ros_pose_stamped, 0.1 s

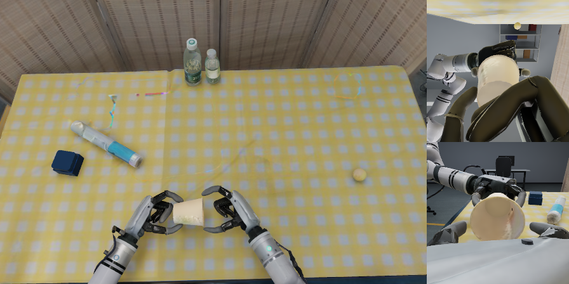R 338 11 112, -5 100 3, 100 5 0, 82, tips -18 80 136, -25 149 137, -30 87 92, -42 91 72, -59 88 68. L 333 84 113, 4 -100 0, 100 4 0, 54, tips 7 87 126, 25 131 140, 32 81 94, 39 80 74, 53 87 60. Camera 204 -10 872, 40 1 -92, -1 -100 -1
right_pose: {position: {x: 0.3380, y: 0.0115, z: 0.1117}, orientation: {x: -0.481, y: -0.506, z: -0.493, w: 0.519}}
right_gripper: {position: 0.0822}
right_thumb: {thumb_x: -0.0175, thumb_y: 0.0800, thumb_z: 0.1356}
right_index: {index_x: -0.0247, index_y: 0.1492, index_z: 0.1372}
right_middle: {middle_x: -0.0298, middle_y: 0.0868, middle_z: 0.0921}
right_ring: {ring_x: -0.0418, ring_y: 0.0914, ring_z: 0.0716}
right_little: {little_x: -0.0591, little_y: 0.0883, little_z: 0.0682}
left_pose: {position: {x: 0.3332, y: 0.0840, z: 0.1128}, orientation: {x: 0.489, y: 0.508, z: -0.492, w: 0.511}}
left_gripper: {position: 0.0537}
left_thumb: {thumb_x: 0.0072, thumb_y: 0.0870, thumb_z: 0.1258}
left_index: {index_x: 0.0247, index_y: 0.1312, index_z: 0.1396}
left_middle: {middle_x: 0.0318, middle_y: 0.0812, middle_z: 0.0937}
left_ring: {ring_x: 0.0388, ring_y: 0.0802, ring_z: 0.0739}
left_little: {little_x: 0.0531, little_y: 0.0869, little_z: 0.0596}

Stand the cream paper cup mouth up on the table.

right_pose: {position: {x: 0.3383, y: 0.0194, z: 0.1117}, orientation: {x: -0.482, y: -0.505, z: -0.493, w: 0.519}}
right_gripper: {position: 0.0880}
right_thumb: {thumb_x: -0.0175, thumb_y: 0.0808, thumb_z: 0.1351}
right_index: {index_x: -0.0248, index_y: 0.1484, index_z: 0.1373}
left_pose: {position: {x: 0.3332, y: 0.0840, z: 0.1128}, orientation: {x: 0.490, y: 0.508, z: -0.491, w: 0.511}}
left_gripper: {position: 0.0507}
left_thumb: {thumb_x: 0.0072, thumb_y: 0.0869, thumb_z: 0.1258}
